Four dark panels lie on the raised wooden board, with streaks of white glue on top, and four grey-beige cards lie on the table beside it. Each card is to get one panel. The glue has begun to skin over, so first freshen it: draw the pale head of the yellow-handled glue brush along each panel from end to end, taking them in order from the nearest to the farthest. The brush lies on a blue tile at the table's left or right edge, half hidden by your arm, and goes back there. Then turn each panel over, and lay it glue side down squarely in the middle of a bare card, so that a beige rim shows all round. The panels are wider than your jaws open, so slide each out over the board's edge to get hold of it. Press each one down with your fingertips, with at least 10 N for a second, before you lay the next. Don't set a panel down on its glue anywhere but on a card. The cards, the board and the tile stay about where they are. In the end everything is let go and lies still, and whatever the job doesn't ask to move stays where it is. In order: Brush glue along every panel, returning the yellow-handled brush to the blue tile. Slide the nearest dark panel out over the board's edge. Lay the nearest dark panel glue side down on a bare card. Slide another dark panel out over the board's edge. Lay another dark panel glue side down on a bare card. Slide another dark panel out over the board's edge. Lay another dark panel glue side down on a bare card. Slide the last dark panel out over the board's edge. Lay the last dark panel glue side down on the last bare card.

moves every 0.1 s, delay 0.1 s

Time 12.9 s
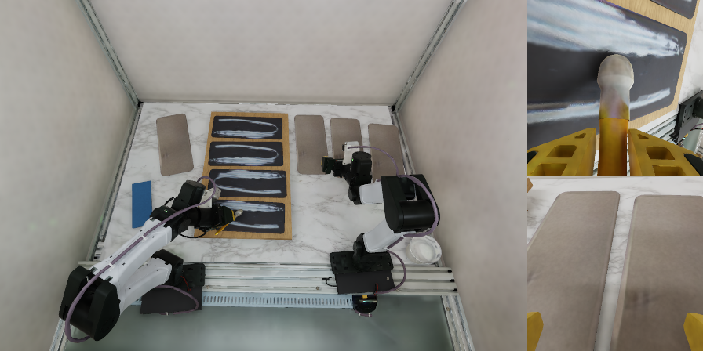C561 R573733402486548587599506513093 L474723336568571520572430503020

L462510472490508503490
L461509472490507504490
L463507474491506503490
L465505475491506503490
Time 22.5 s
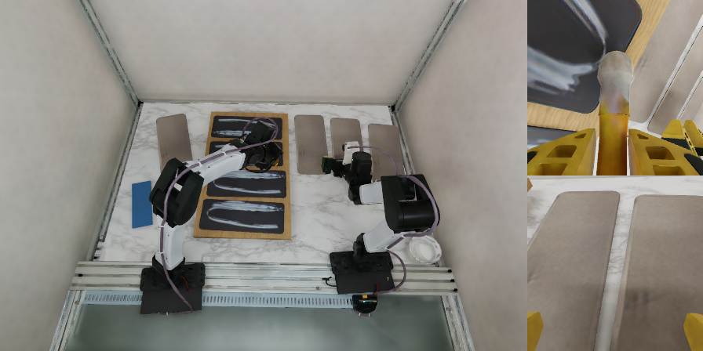C561 R573733402486548587599506513093 L515721395549576542564435542020

L508496502502502497490
L508497502502502497490
L507497502502502497490
L507497502502502497490
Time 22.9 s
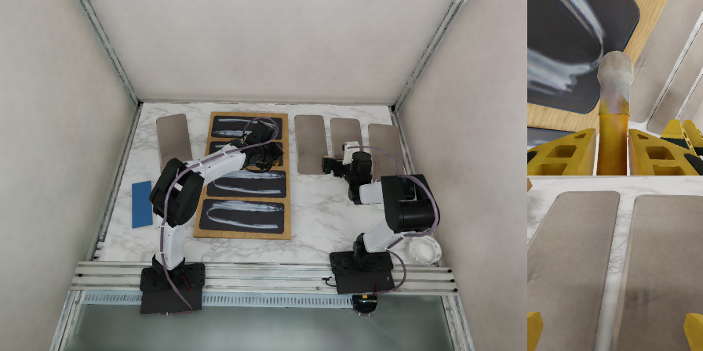C561 R573733402486548587599506513093 L515720396550576542563435541020

L507498501502502498490
L505499500
L503500499
hold
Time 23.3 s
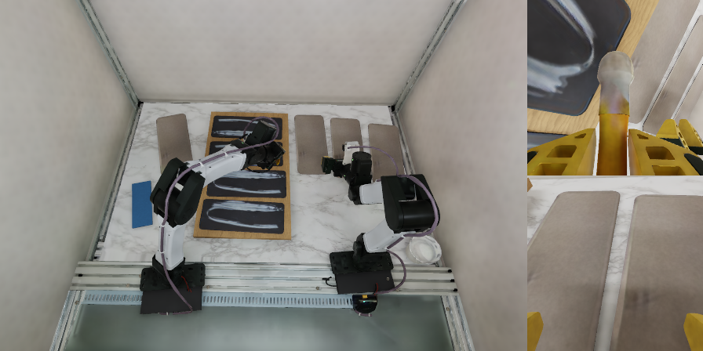C561 R573733402486548587599506513093 L516720396551574544563433540020

hold
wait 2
L499506497
L499510496498500501490
L499514495
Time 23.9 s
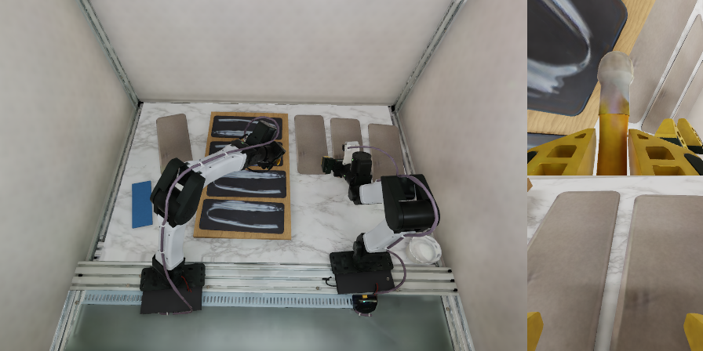C561 R573733402486548587599506513093 L517719397552573544562432539020

L498518494
L496519494498500500490
L493520494
L489514495499499499490
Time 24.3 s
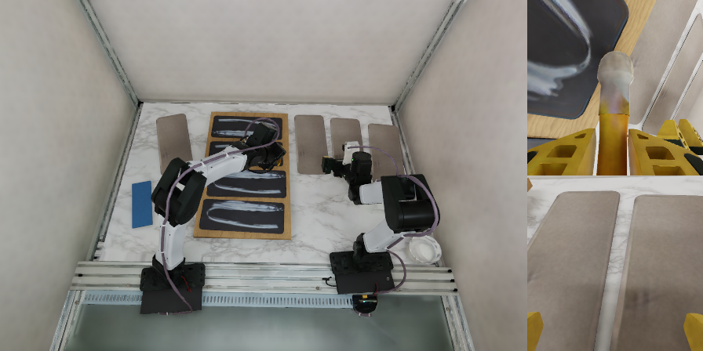C561 R573733402486548587599506513093 L517721397552573544562432539020

L486506498501499499490
L482502496501499499490
L477501495500499499490
L470502495499498500490
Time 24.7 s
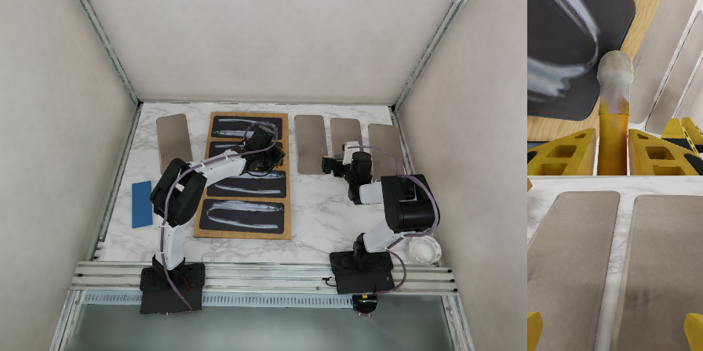C561 R573733402486548587599506513093 L517723396554571545561430536020

L463504494498496501490
L458505494498495502490
L454507494497493503490
L452508493497493503490
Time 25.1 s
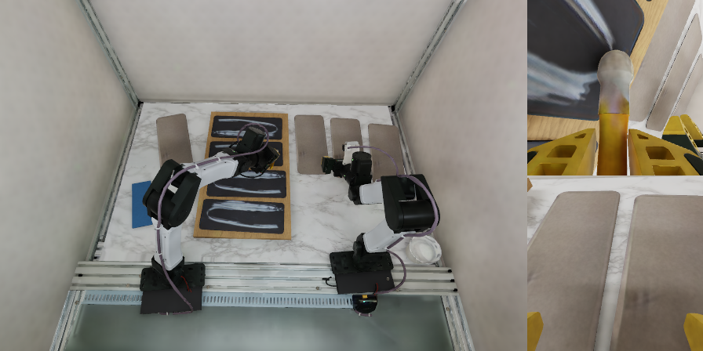C561 R573733402486548587599506513093 L511723395557569546559428536020

L450509492497492504490
L448510492496492504490
L448510492496492505490
L447510491496492505490
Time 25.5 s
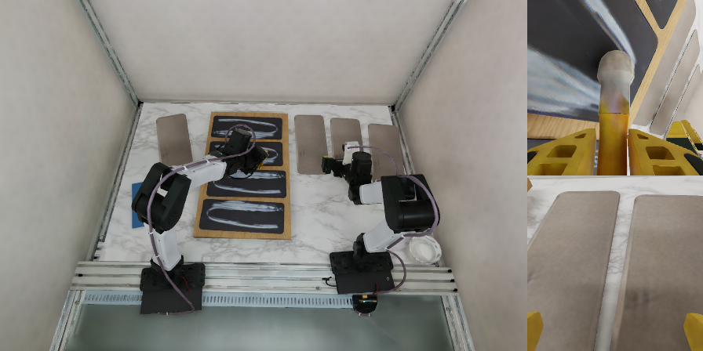C561 R573733402486548587599506513093 L500723395556568548556427538020

L447510490495492505490
L447510489495492505490
L448511488494492505490
L448512486494493505490
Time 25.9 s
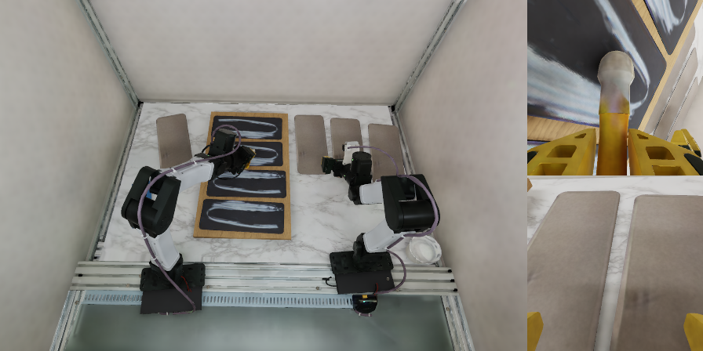C561 R573733402486548587599506513093 L489723396553567551554426540020

L448513484493493505490
L449514482492493505490
L449515480491493506490
L451515480491493505490
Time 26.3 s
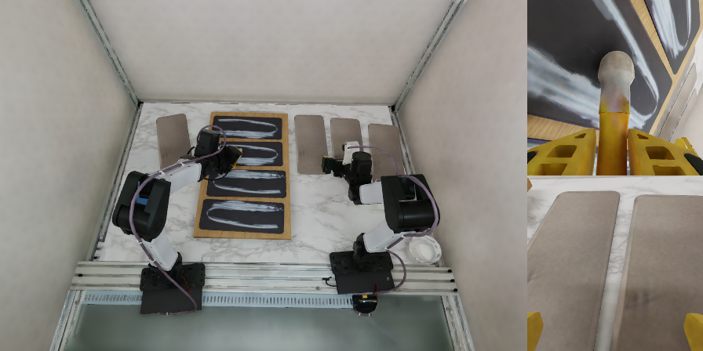C561 R573733402486548587599506513093 L477723396551567554552426543020

L451515480491493505490
L453513482491492505490
L455511484492492505490
L459505487492492504490
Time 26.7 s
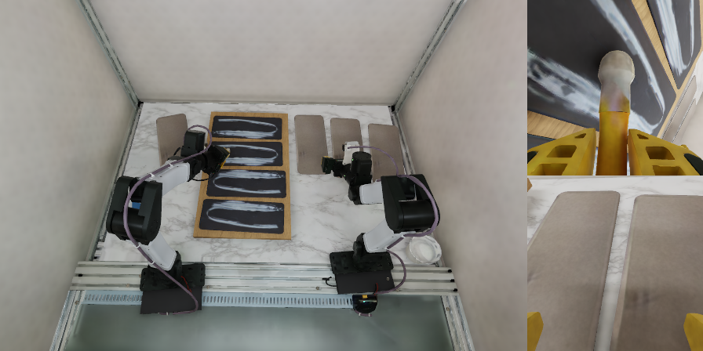C561 R573733402486548587599506513093 L466723396548568555551427546020

L463500488493493504490
L470491487493493504490
L475482487492493504490
L487474493493494504490
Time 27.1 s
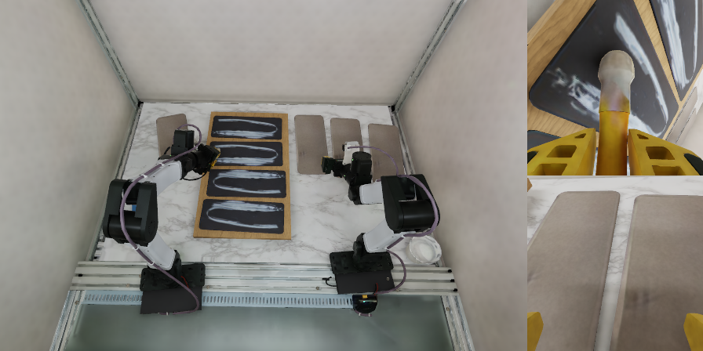C561 R573733402486548587599506513093 L458722396544571555549429551020

L498467499496495504490
L517474508497498503490
L532485514495500503490
L549497521494503502490
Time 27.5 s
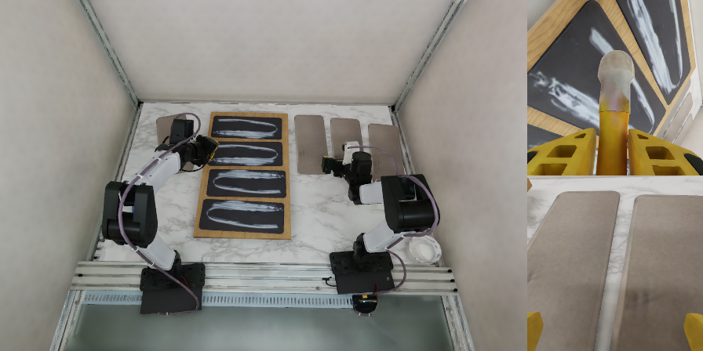C561 R573733402486548587599506513093 L460713400542572556551431551020

L555510525492503502490
L557515525491503503490
L557512526492503503490
L557509527493503503490
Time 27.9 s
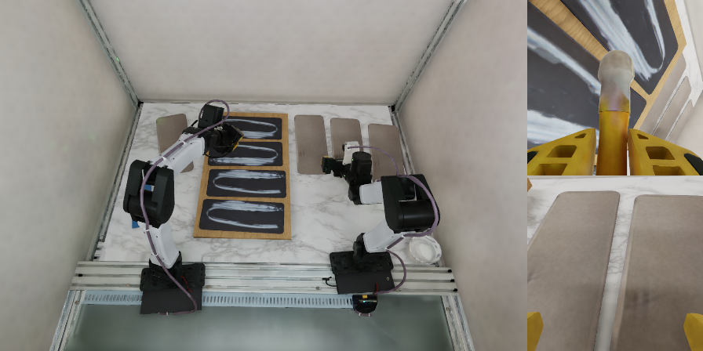C561 R573733402486548587599506513093 L482713411547573549557432546020

L556509527493503503490
L551512524494503503490
L547515521494503504490
L536519514494501503490
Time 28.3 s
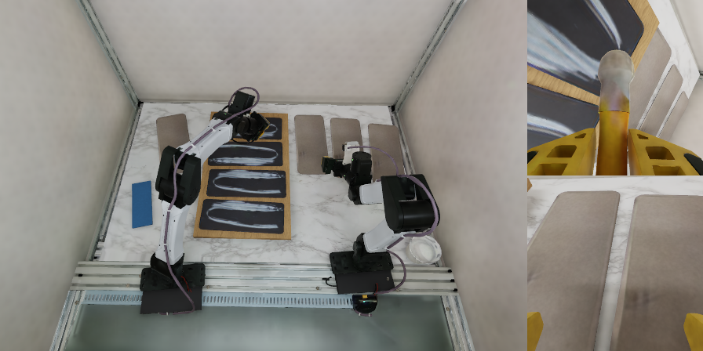C561 R573733402486548587599506513093 L505714423552572546560431540020

L528520510495500503490
L516520503496499503490
L510517501497498502490
L502512499497497502490
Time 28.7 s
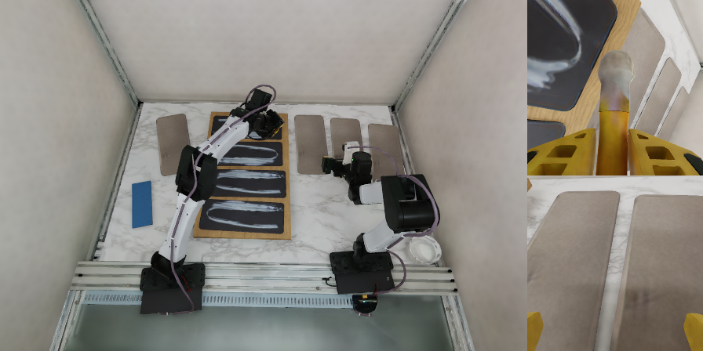C561 R573733402486548587599506513093 L517718427555572543562431536020

L499507500498497502490
L497504501498496501490
L496503501499496501490
L496504501498496502490
L496504501498496502490
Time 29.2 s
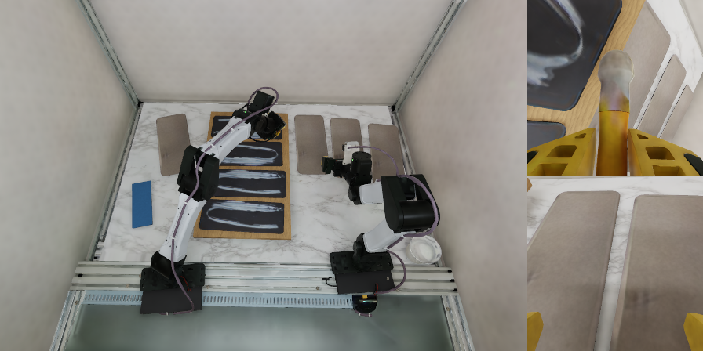C561 R573733402486548587599506513093 L518719427555572542563431537020

L496503501499497501490
L497504499
L497505498
L498504497
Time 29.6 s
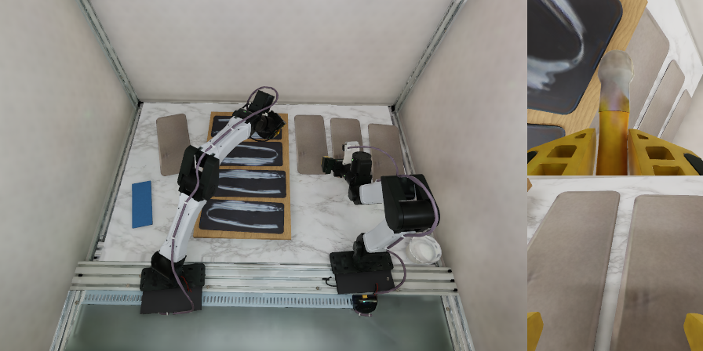C561 R573733402486548587599506513093 L518719428553572544562431538020

L498504497
L499504497
L499504497
L499502498
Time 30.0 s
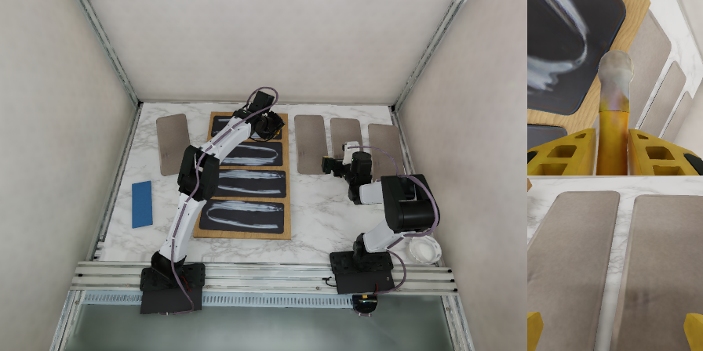C561 R573733402486548587599506513093 L518720428553573544562432539020

hold
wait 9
L499497499
L498496498
L497491499502500499490
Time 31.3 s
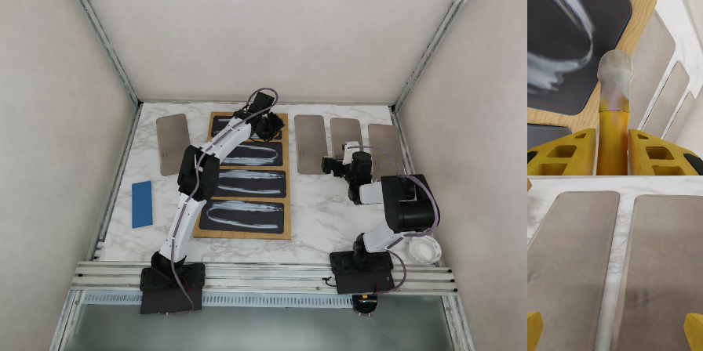C561 R573733402486548587599506513093 L517721427552574543562433540020

L496483501505500498490
L494481502506500497490
L491482503506499497490
L489485503506499497490
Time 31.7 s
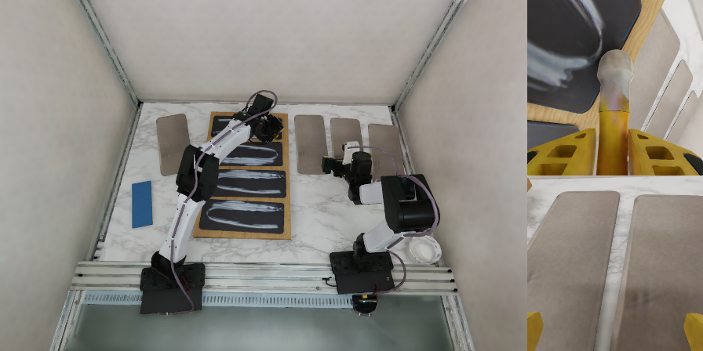C561 R573733402486548587599506513093 L517722426552574543562432540020

L488487503505500498490
L482488504504499498490
L477489505503499498490
L470491505503498498490
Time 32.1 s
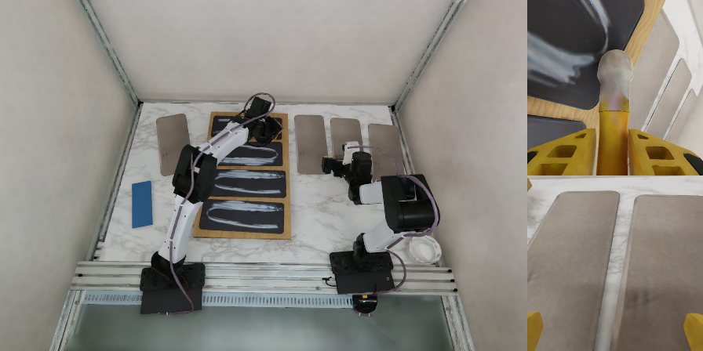C561 R573733402486548587599506513093 L515723424553572544561431538020

L465493506503497499490
L462495506503496499490
L458497506502495500490
L455498506502494501490
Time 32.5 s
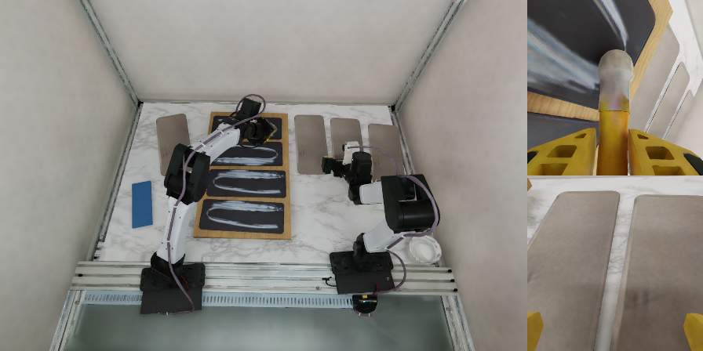C561 R573733402486548587599506513093 L508723424555570545559429538020

L453500506501493502490
L451500506501493502490
L450502505501492503490
L448502505501492503490
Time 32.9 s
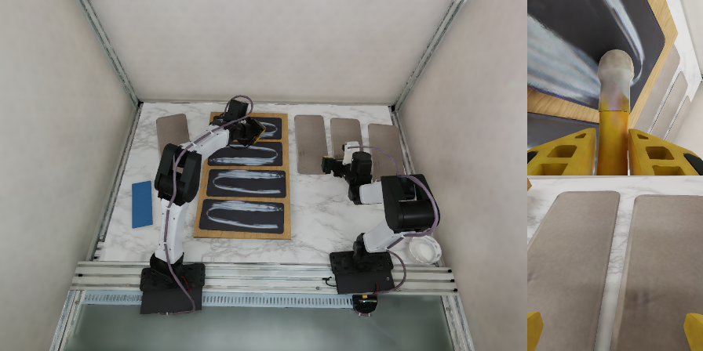C561 R573733402486548587599506513093 L498723424555569547557428540020

L447502505500492504490
L447503505500492504490
L446503505499491504490
L446504504499491504490
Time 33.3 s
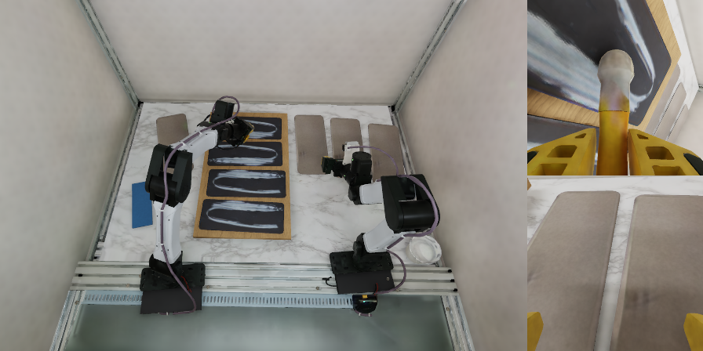C561 R573733402486548587599506513093 L487723425553568550554427542020

L445504503499491505490
L444505502499491505490
L444505501498491505490
L445504501497491505490
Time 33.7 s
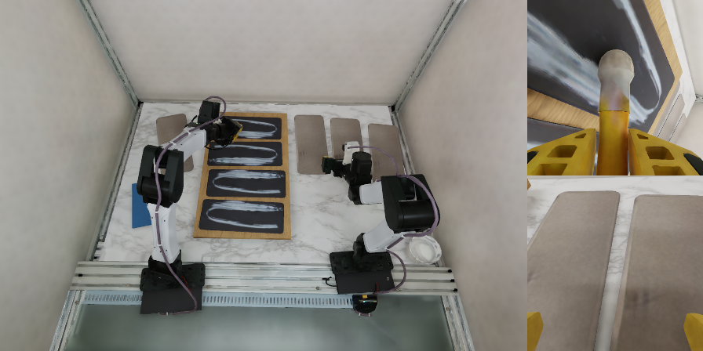C561 R573733402486548587599506513093 L476723426551568553552427544020

L446503501497491505490
L449500501497491505490
L452497501496491505490
L458491499496492505490
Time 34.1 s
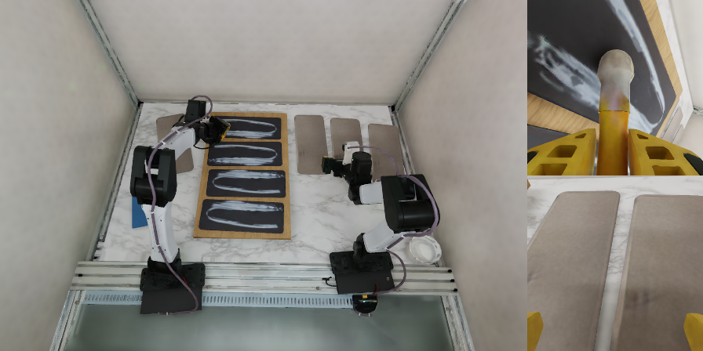C561 R573733402486548587599506513093 L464723427548568555550427547020

L463485498496493505490
L467474497496493507490
L471464495498494508490
L469458489502497512490
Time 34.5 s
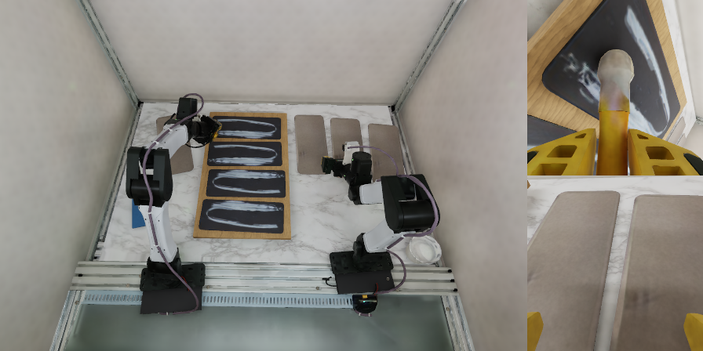C561 R573733402486548587599506513093 L457722426543573554549432554020

L467455484507500515490
L457457475513503521490
L449465466515505525490
L441481456514506529490
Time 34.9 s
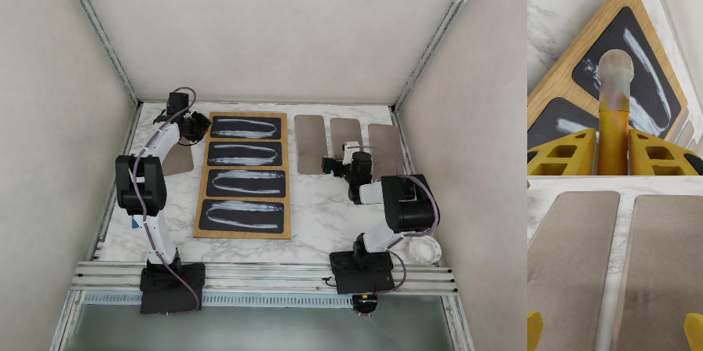C561 R573733402486548587599506513093 L448712420533575557558436551020

L439488457516506531490
L438495457517507533490
L439498459518508534490
L441499462519509534490
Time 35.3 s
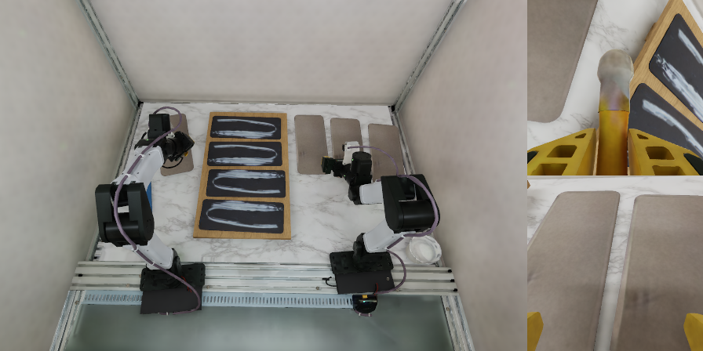C561 R573733402486548587599506513093 L431714400516577561576450543020

L442500463520510534490
L444500464521512534490
L446498465521513535490
L447497466522513536490
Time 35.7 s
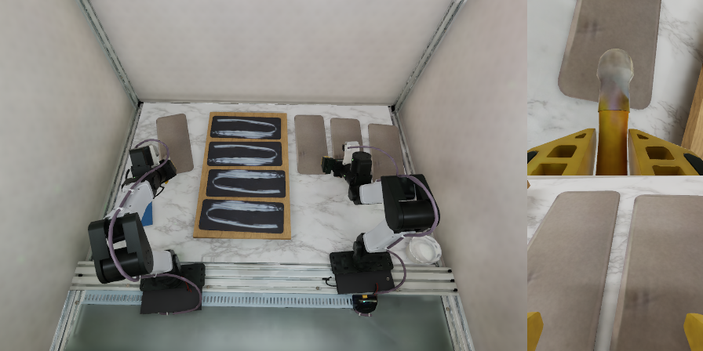C561 R573733402486548587599506513093 L414722381499573568590470533020

L450495468522514536490
L457497473519513532490
L462498479517511528490
L474498490514510521490
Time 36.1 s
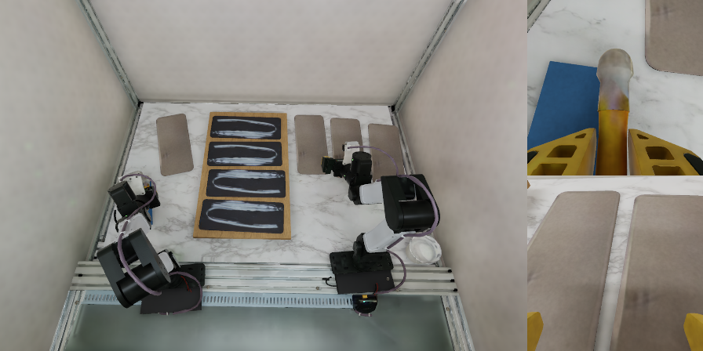C561 R573733402486548587599506513093 L398731364484564575596492528020

L481502497512508515490
L490503504509507510490
L493503505508505507490
L494498508507504506490
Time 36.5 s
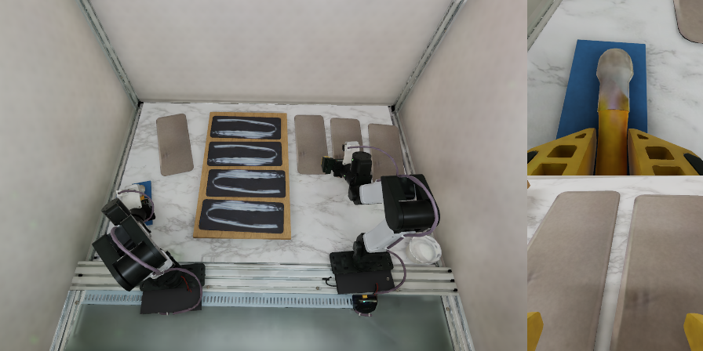C561 R573733402486548587599506513093 L393739358481561577597499525019

L493496510506503505490
L493494510506502504490
L493495509504501502490
L495494508504501502490
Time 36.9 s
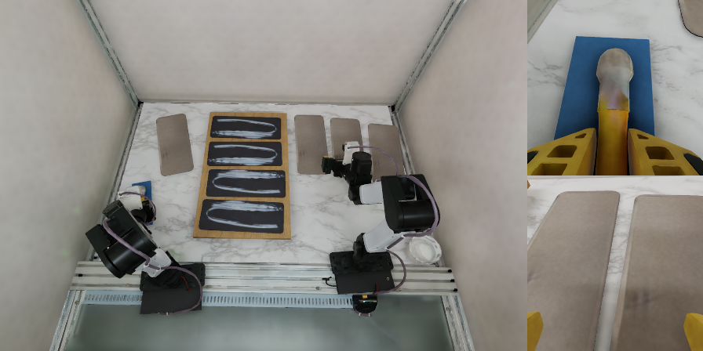C561 R573733402486548587599506513093 L392741359481559578597500524019

L496494507503501502490
L496494506503501501490
L495494505503501501490
L495494505503501501490
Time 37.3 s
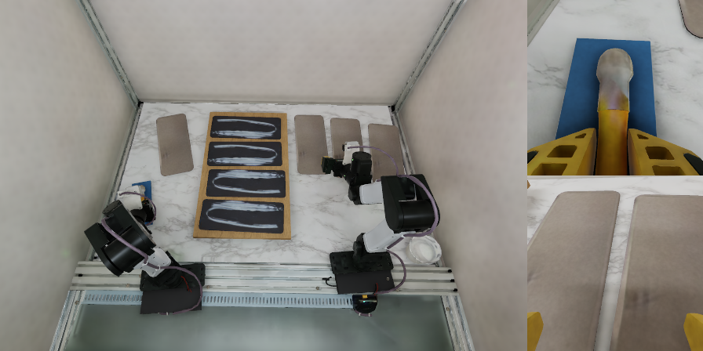C561 R573733402486548587599506513093 L392741359481559578597500524019

L496494506503501501490
L496494506503501501490
L497494505
L497494505
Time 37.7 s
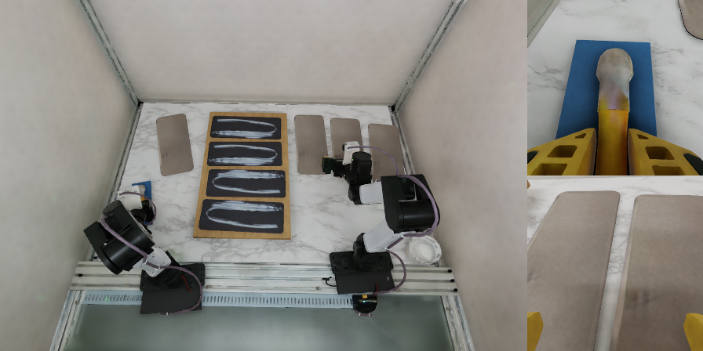C561 R573733402486548587599506513093 L392741360481559579597500523019

L497494504
L497495503
L498496502
L499498501
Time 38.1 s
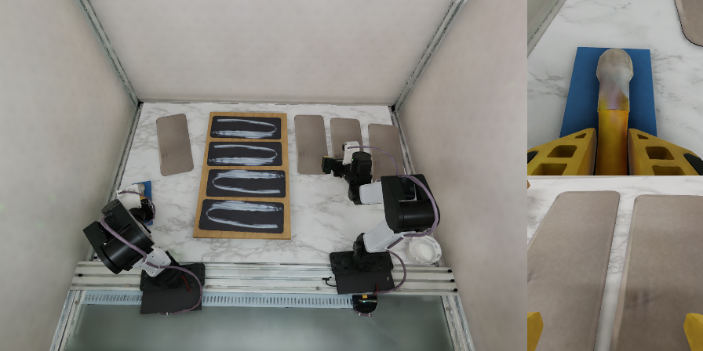C561 R573733402486548587599506513093 L391740361481557580597500523019

hold
hold
hold
hold
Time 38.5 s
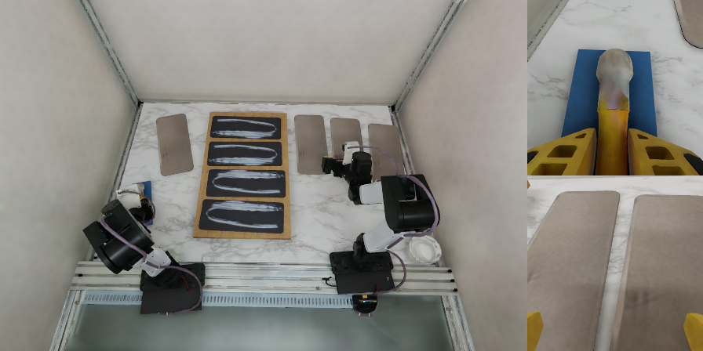C561 R573733402486548587599506513093 L391740361481557580597500523019

hold
R496503494495498503500
R492506488491496506500
R482503472483491513460 L500499500500500500521
R473496461478487519460 L500498500501500500521
R466486449474483526460 L502496500502500499518
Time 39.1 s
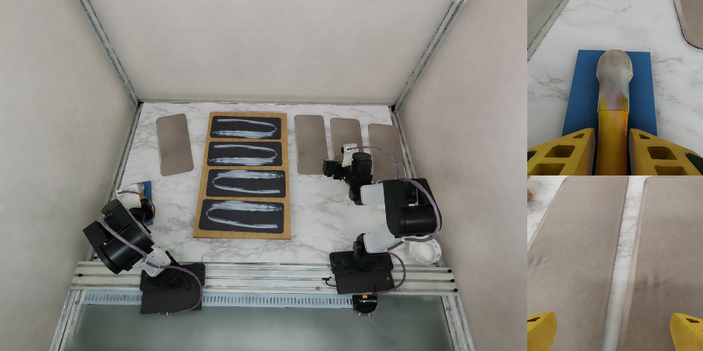C561 R570734398480555581598512516064 L391740361481557580597501523030

R461484440470480531478 L503494499503501498500
R458489432467478533488 L505488497504501497500
R455494427464476535500 L506483496504500496500
R454496424463476536500 L510479494500501495500
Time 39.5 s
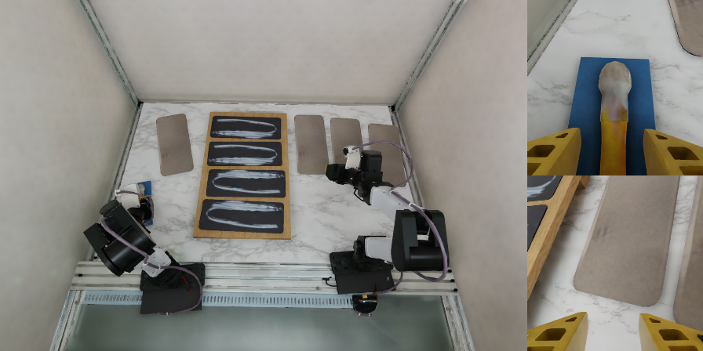C561 R561727384453561563588540527033 L391737361481553582598500522039

R454493424464476536500 L514480492494501492500
R455488425466476537500 L522482488487502489500
R457484426467476538500 L530488485480503487500
R460484430467478538500 L545498486475503484500
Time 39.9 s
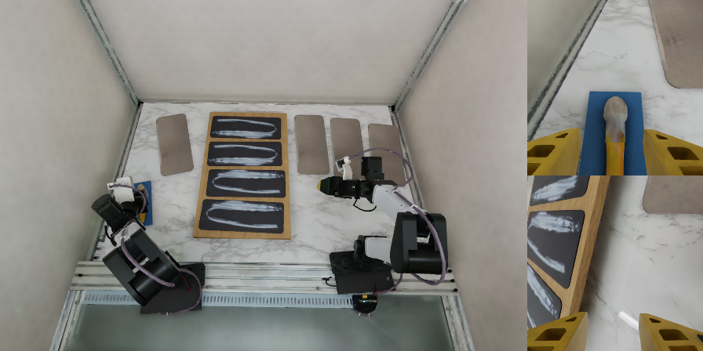C561 R548728364424557530564573525033 L391722362482550585598502520039

R463484433467480537500 L555507489473502483500
R466485443472483533500 L565515493475501484500
R467489450475485530500 L567516495478499487500
R473497463481490523500 L571516491480499489500
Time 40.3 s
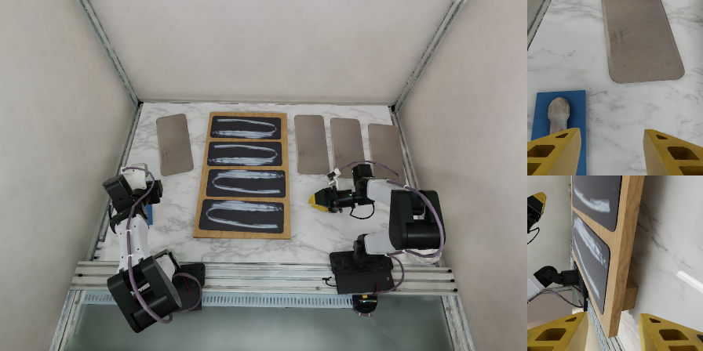C561 R538728348407537500537592511033 L410717366498563577599493508039

R478503474485493517500 L570512488482498492500
R483507488491497511500 L563512476483498494500
R485510495495499507500 L557513466483498495500
R488510498497500505500 L540518450484498497500
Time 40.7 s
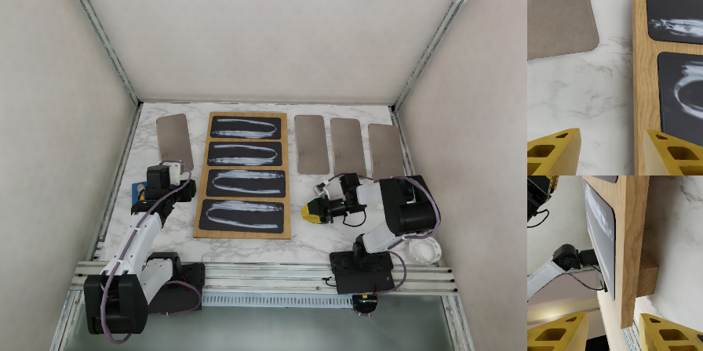C561 R532732339404526489526596502033 L438719365515574566599484496039

R490508500499500504500 L528520441485499498500
R493504501500500504500 L513520445489498499500
R495502500500499503500 L504528450490498501500
R497500497498499502500 L496534465491498503500
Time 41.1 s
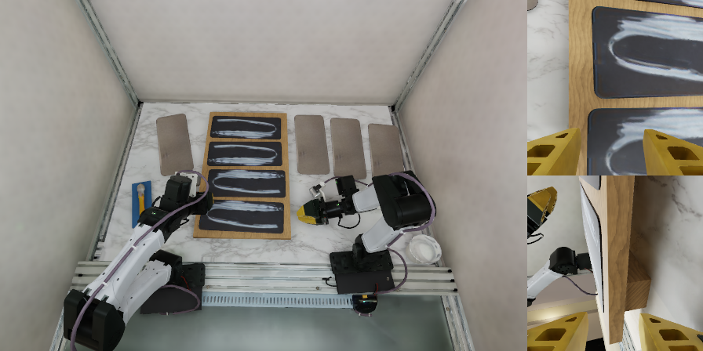C561 R529735341404525490525597504033 L453718352525575561596476489039

R498500494497499502500 L493532478493497504500
R499500493496499501500 L491527486494497504500
R500501491495499501500 L491522490496497504500
R500501490494498501500 L492517492497498504500
